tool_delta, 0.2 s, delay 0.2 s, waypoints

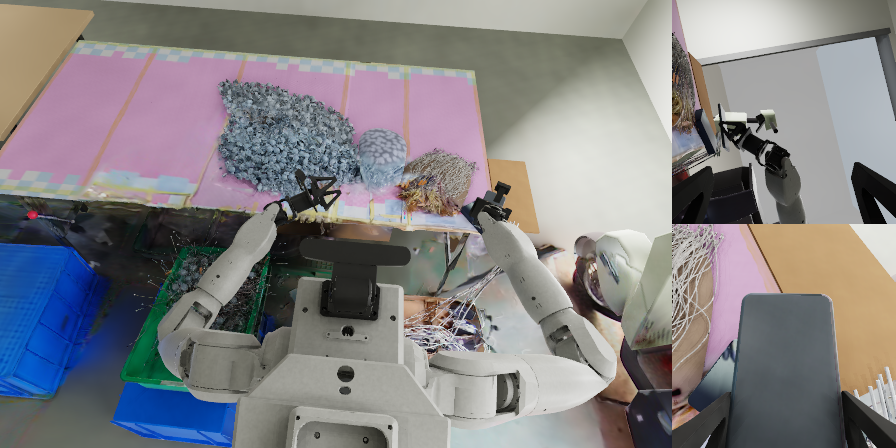R 551 1135 782, 35 70 62, 87 -1 -48, 70. L 22 1022 787, 90 -25 35, -18 -96 -22, 89. Camera 1214, 2 84 54, 100 -2 0

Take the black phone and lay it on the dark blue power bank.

R476492518500500500460 L500500500500500500501
